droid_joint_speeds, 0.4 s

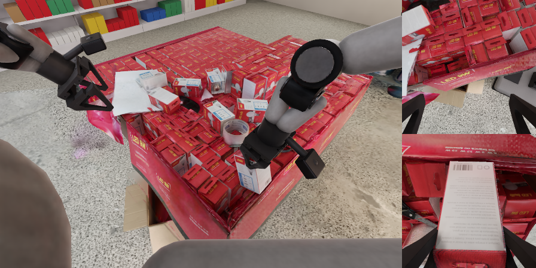R joints -103 42 -102 -113 -67 -48 -17, 353 -69 115, 11 10 -99, -71 71 -1, 56. L joints -69 87 -62 -106 45 20 -59, 471 298 213, 25 -52 -82, -90 -43 -1, 89. Torso joints 709. Base. Camera 68 61 500, 69 1 -73, 0 -100 -1

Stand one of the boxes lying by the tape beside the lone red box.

[0.06, 0.14, -0.10, -0.16, -0.24, 0.27, 0.00, 0.41, 0.00, 0.00, 0.00, 0.00, 0.00, 0.00, 0.00, 0.01, 0.000, 0.000, 0.000, 0.000]
